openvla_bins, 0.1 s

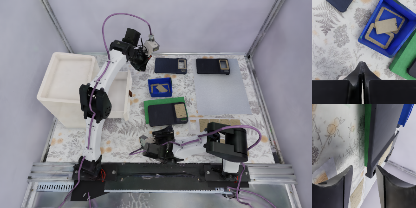R 66 132 975, -6 -48 88, -8 -87 -48, 40. L -60 -184 1008, 50 8 86, 57 71 -40, 0. Camera 951, -1 -51 -86

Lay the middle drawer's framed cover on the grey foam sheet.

128 128 128 127 128 128 113 128 128 128 128 128 128 0
